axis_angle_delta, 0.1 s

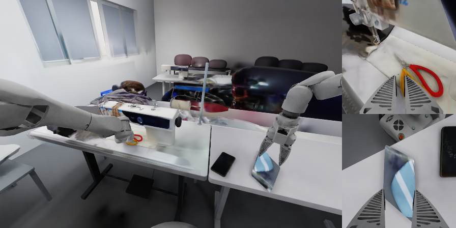R 378 -466 75, 0 0 -100, 68 73 0, 75. L 591 318 23, 66 26 -71, 37 -93 0, 21. Base. Camera -124 24 581, 89 0 -46, 0 -100 0

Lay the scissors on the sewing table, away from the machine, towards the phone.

right position: 0.0 0.0 0.0; rotation: -0.86 -0.52 -0.03 0.1; gripper: 6.5
left position: 0.0 0.0 -0.2; gripper: 2.1
base: 0.0 0.0 0.0
